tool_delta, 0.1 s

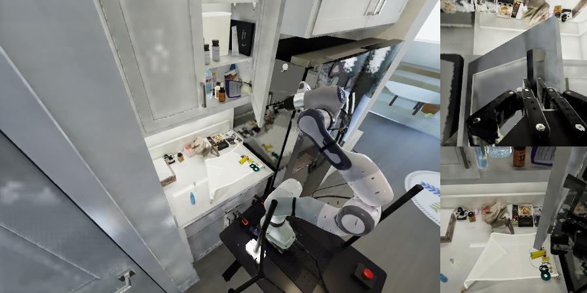R 266 461 849, -56 50 66, -76 0 -65, 16. Camera 1099, 0 66 75, 100 0 0

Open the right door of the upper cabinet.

R514461480495500497485
